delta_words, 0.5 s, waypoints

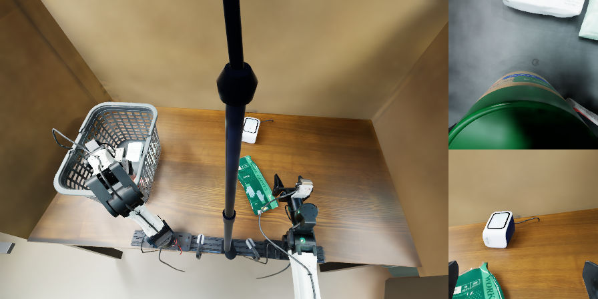R 273 788 373, -5 5 100, 98 19 4, 102. L -445 890 442, -2 97 25, 98 -2 18, 68. Camera 979, 1 84 54, 100 -1 0

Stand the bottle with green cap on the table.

R right 0 tipaway 0 L right 33 up 185 near 2 tipaway 7 cw 7 tipleft 6 close 5
